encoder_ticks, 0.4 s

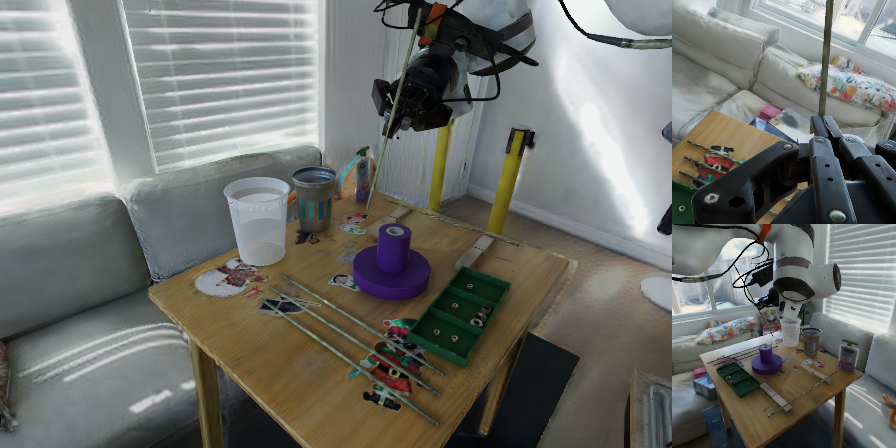R joints -2 12 -26 -94 70 69 50, 570 18 281, 2 96 -30, 96 6 26, 4. Camera 380 534 424, 41 -77 -48, -88 -48 2
2028,2187,1747,980,2844,2836,2620,4

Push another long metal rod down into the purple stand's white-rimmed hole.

1995,2130,1723,823,2963,2860,2728,0
